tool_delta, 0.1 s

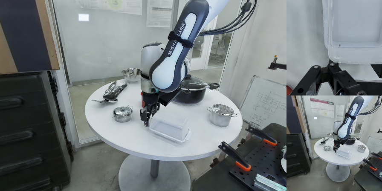R 41 415 571, 3 100 1, -56 2 -83, 54. Camera 449, 1 44 90, 100 -2 0

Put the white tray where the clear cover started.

R517462489498498458460
